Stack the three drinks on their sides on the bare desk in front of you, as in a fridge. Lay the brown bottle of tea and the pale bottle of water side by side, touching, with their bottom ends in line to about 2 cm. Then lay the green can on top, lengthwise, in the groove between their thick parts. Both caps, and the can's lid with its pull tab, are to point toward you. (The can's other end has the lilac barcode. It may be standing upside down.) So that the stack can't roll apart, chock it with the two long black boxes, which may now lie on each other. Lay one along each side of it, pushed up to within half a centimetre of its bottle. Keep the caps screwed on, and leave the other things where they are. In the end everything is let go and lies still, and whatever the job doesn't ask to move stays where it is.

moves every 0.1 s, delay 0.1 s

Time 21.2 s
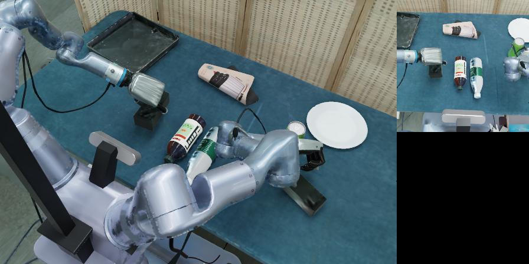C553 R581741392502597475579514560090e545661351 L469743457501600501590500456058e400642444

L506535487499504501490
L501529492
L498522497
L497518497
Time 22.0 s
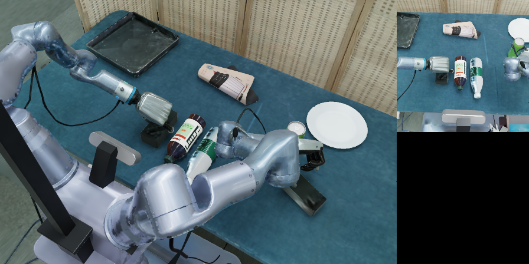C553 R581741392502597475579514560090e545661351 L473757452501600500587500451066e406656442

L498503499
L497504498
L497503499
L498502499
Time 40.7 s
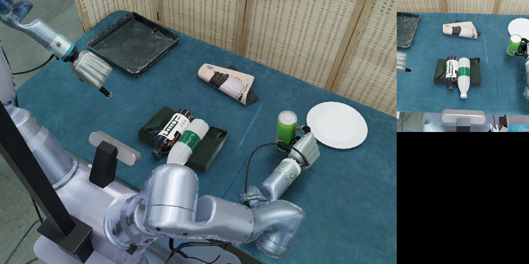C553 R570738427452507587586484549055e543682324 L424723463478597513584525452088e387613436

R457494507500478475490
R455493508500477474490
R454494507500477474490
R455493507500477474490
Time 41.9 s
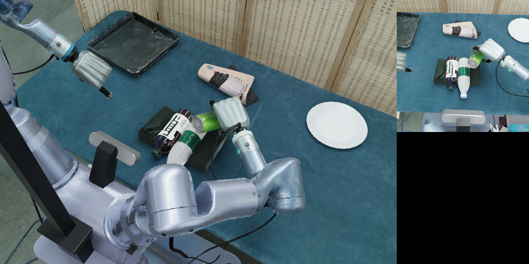C553 R516729435444579525463449578055e547667342 L424723463478597513584525452088e387613436

R457494507500478474490
R459497507500478475490
R461501506499480476490
R470516505500485481490
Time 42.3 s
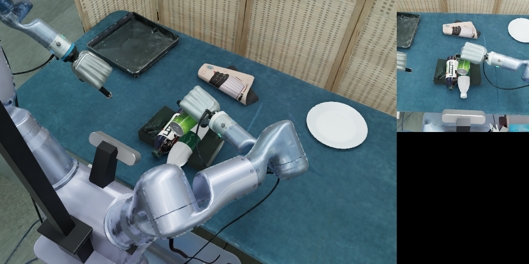C553 R499727438471595511426470560055e546655353 L424723463478597513584525452088e387613436

R479531504500488487490
R491535501499494492490
R495527500500498497490
R499519500
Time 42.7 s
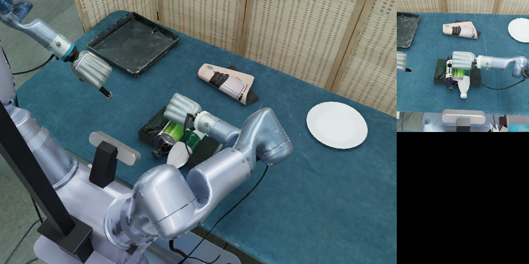C553 R491738439485599508414483548055e540656361 L424723463478597513584525452088e387613436

R501516499
R500509500500500500523
R501504500500500500523
R500501500500500500511
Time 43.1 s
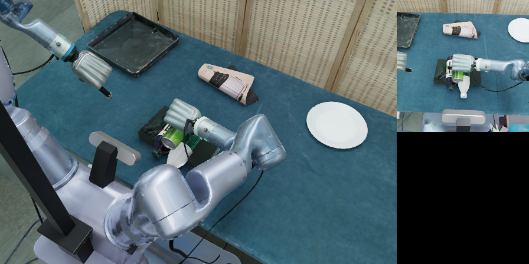C553 R491742439485598509414483548060e537661361 L424723463478597513584525452088e387613436

R501503500499501500505
R501503499
R502503499
R502502499
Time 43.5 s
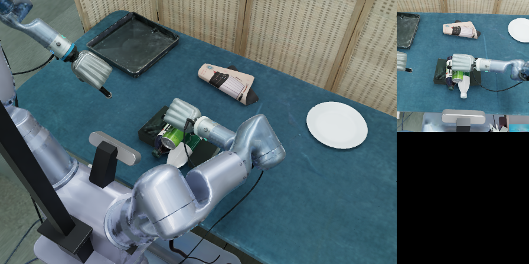C553 R491742439484598509414482548065e538661361 L424723463478597513584525452088e387613436

hold
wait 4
R501490499
R503480498
R512467494502503501500
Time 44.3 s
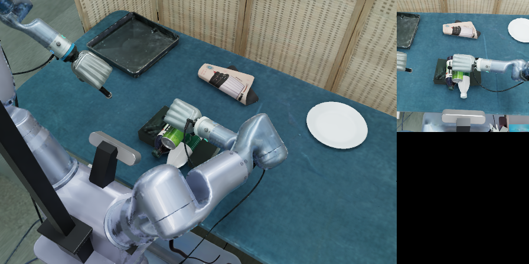C553 R492741438485599507414483549065e539659360 L424723463478597513584525452088e387613436

R520461488502506503500
R536472475502513508505
R546484466503518511505
R550493460503521513512
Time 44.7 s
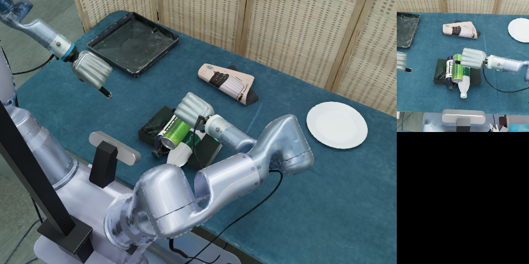C553 R502729430479597513423475558067e549651349 L424723463478597513584525452088e387613436

R550492461504521513512
R550493460504521513515
R550493460504521512511
R549494459503521512509
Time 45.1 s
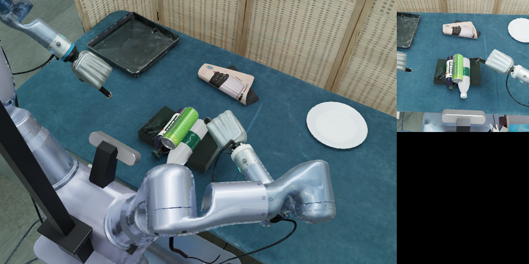C553 R523726414468591526449460576082e555654327 L424723463478597513584525452088e387613436

R549493459504521512506
R542494465504518510505
R536496470503515508500
R526496479502510506500
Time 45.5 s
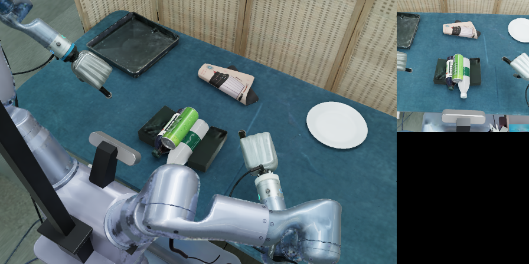C553 R541724398463584540479450584088e555657311 L424723463478597513584525452088e387613436

R519497485501507504500
R509497493501504502500
R504499498
hold
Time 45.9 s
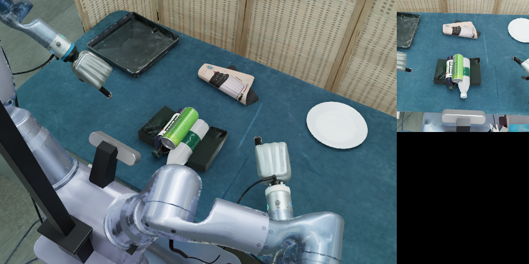C553 R548723393463581544489449585088e554657306 L424723463478597513584525452088e387613436

hold
hold
hold
hold
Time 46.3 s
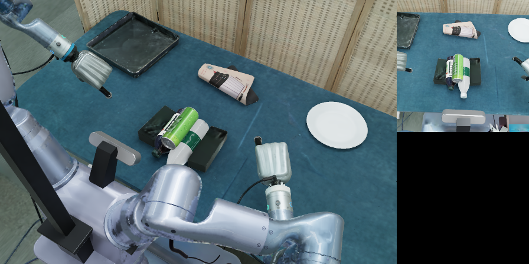C553 R548723393463581544489449585088e554657306 L424723463478597513584525452088e387613436

hold
hold
hold
hold
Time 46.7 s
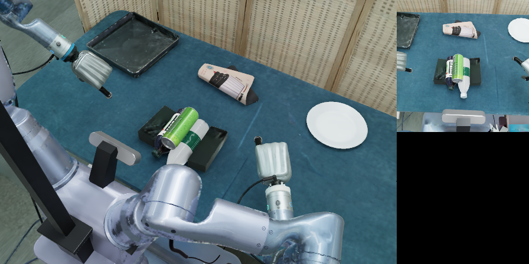C553 R548723393463581545489448585088e554657306 L424723463478597513584525452088e387613436

hold
hold
hold
hold
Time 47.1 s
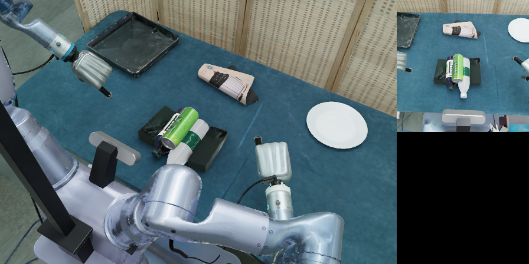C553 R548723393463581545489448585088e554657306 L424723463478597513584525452088e387613436

done
